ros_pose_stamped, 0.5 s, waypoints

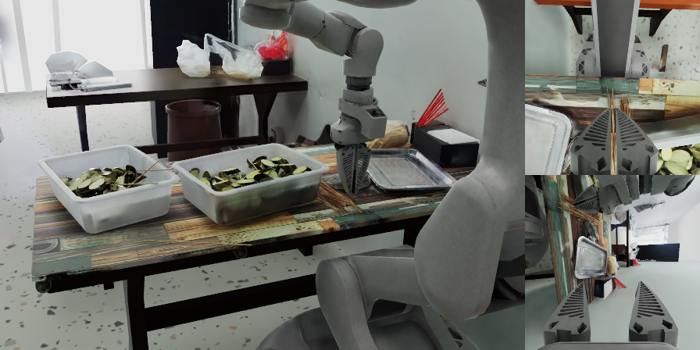R 361 -265 236, 93 -2 -37, 37 -2 93, 119. L 468 3 50, 0 1 -100, -2 100 1, 6. Camera -570 611 534, 88 -32 -36, -35 -94 0
right_pose: {position: {x: 0.3606, y: -0.2653, z: 0.2358}, orientation: {x: 0.594, y: 0.575, z: 0.397, w: 0.398}}
right_gripper: {position: 0.1186}
left_pose: {position: {x: 0.4682, y: 0.0033, z: 0.0496}, orientation: {x: -0.012, y: 1.000, z: 0.003, w: 0.003}}
left_gripper: {position: 0.0063}

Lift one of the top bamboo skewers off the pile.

right_gripper: {position: 0.1185}
left_pose: {position: {x: 0.4732, y: -0.0003, z: 0.0184}, orientation: {x: -0.015, y: 1.000, z: 0.003, w: 0.001}}
left_gripper: {position: 0.0071}
